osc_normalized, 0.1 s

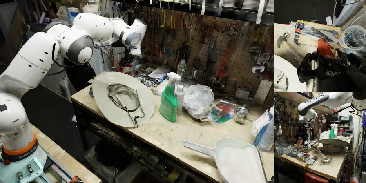R 737 69 87, -7 37 -93, 99 12 -3, 76. Camera -127 -695 693, 65 49 -58, 60 -80 0

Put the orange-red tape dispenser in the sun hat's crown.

[-0.068, -0.020, 0.058, 0.002, -0.028, -0.006, 0.18]
